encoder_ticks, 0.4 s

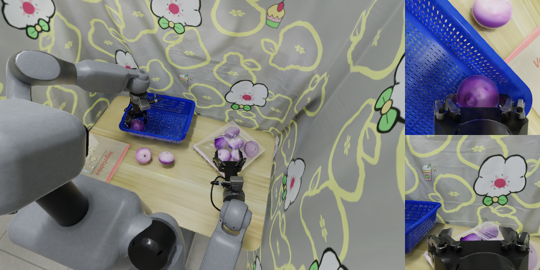R joints -97 63 71 135 38 -35 -27, 419 -309 176, 92 29 -26, 31 -95 0, 88. L joints 118 76 -61 -83 -44 -4 70, 468 186 57, -21 21 -96, -74 61 29, 75. Camera -10 -332 942, 51 16 -85, 31 -95 0
943,2763,2861,3589,2478,1649,1745,88,3386,2915,1355,1108,1547,2001,2845,75

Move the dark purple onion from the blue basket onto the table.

943,2763,2861,3589,2478,1649,1745,88,3308,2910,1328,1132,1510,1973,2940,44
